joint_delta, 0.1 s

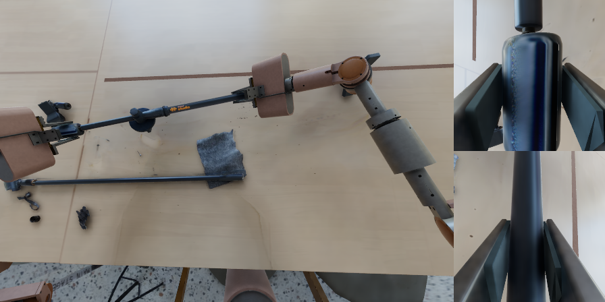R joints 156 -96 -124 -23 78 65 -109, 644 44 103, 15 78 -61, 87 19 46, 20. L joints -100 -66 89 -121 -30 96 68, 520 503 149, 52 -14 -84, -85 -16 -50, 35. Camera 354 51 613, 23 4 -97, 1 -100 -4

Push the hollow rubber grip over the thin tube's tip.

R500500500500500500500480 L503495503494512495494465
